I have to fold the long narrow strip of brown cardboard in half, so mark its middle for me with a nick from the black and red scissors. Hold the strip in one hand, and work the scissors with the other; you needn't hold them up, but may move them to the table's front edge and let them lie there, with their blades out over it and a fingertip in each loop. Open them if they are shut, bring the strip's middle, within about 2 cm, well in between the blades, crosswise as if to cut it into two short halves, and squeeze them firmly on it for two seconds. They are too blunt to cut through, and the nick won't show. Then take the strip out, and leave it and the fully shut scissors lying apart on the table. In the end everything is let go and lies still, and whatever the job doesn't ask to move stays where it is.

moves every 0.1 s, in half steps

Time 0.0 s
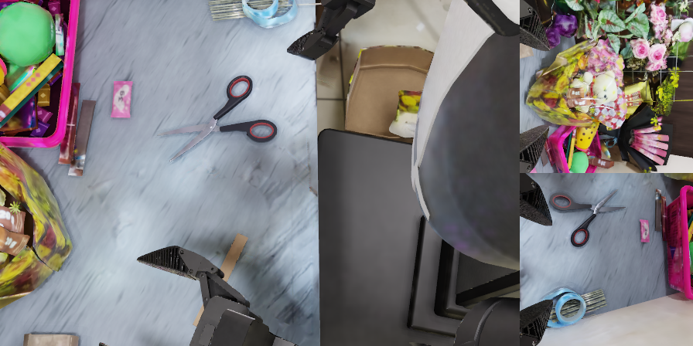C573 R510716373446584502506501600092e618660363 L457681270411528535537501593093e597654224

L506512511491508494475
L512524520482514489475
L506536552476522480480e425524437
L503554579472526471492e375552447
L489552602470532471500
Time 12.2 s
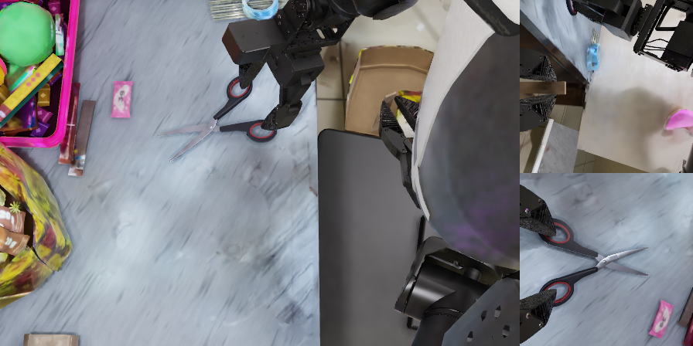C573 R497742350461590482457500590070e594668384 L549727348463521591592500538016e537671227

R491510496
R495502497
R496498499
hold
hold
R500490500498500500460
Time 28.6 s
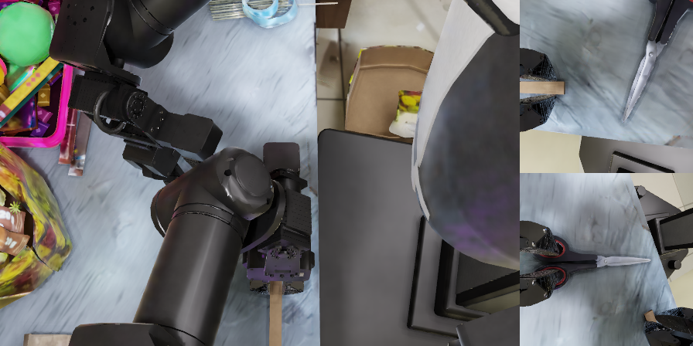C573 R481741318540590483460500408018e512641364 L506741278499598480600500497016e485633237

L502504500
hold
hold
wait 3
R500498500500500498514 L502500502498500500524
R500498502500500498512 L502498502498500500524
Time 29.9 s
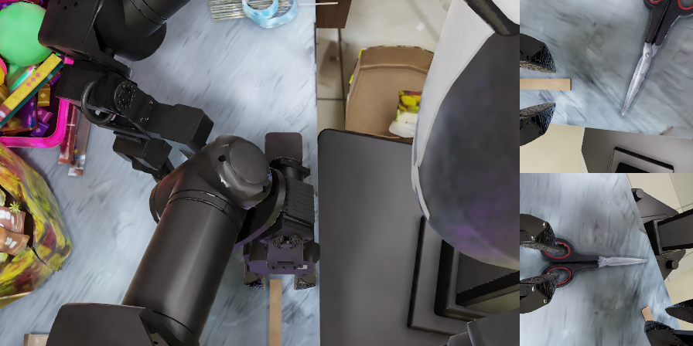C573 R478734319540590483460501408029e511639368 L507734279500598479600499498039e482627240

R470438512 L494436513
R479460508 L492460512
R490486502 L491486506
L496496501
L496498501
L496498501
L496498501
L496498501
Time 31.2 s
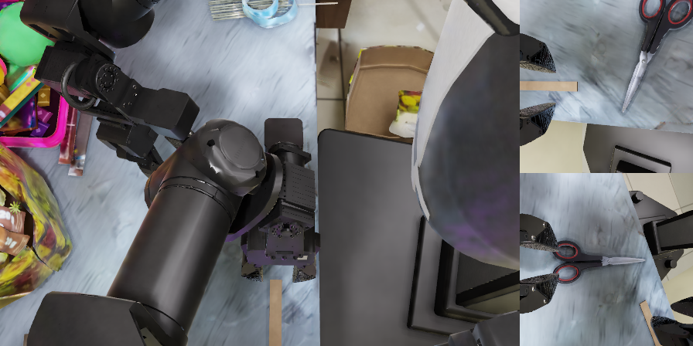C573 R475728321540590483460500408029e510637371 L506727281499598479600500497039e480623240

hold
hold
hold
hold
hold
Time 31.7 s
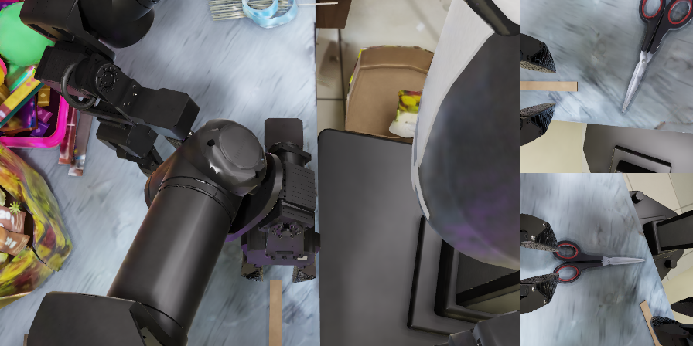C573 R475728321540590483460500408029e510637371 L506727281499598479600500497039e480623240

hold
hold
hold
hold
hold
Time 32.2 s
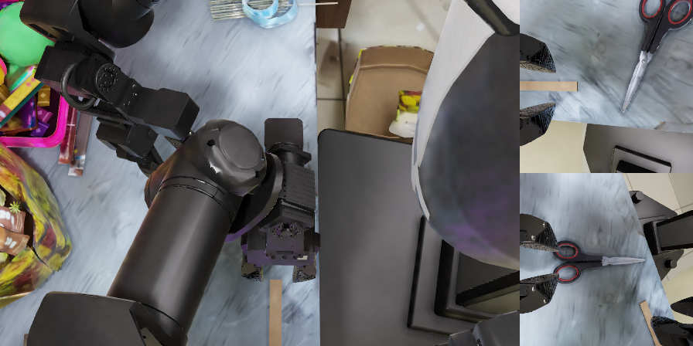C573 R475728321540590483460500408029e510637371 L506727281499598479600500497039e480623240

done
